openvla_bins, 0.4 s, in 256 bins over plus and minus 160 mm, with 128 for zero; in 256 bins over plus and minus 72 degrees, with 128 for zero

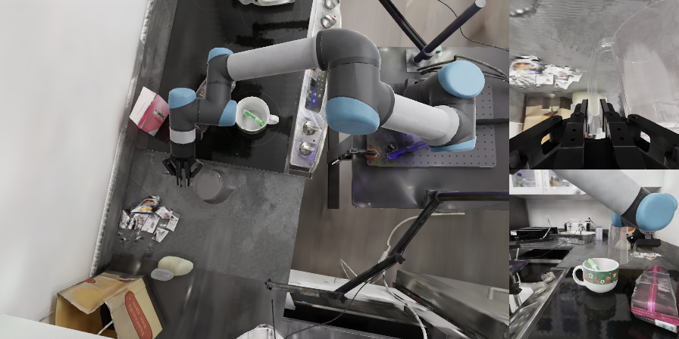R -232 39 1076, -9 86 50, 99 11 -2, 14. Camera 1186, 0 -9 -100

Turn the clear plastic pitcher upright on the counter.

138 141 127 128 127 118 0
